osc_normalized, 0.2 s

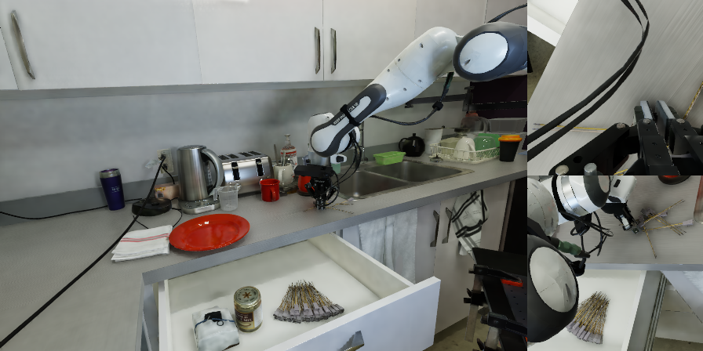R 664 -177 18, 0 -1 -100, 100 -9 0, 11. Camera 368 707 383, 51 -83 -24, -86 -51 -7

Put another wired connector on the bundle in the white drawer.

[-0.004, -0.001, 0.081, 0.006, 0.002, -0.002, 1.00]
